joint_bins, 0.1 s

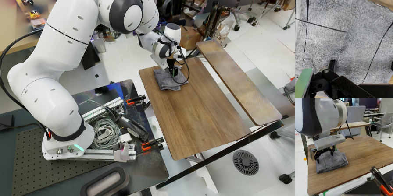R joints 31 48 -2 -103 0 152 14, 561 316 15, 3 0 -100, -27 96 0, 88. Camera 209 -374 833, 17 55 -82, 96 -29 0

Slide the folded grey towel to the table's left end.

128 125 128 126 128 126 128 255
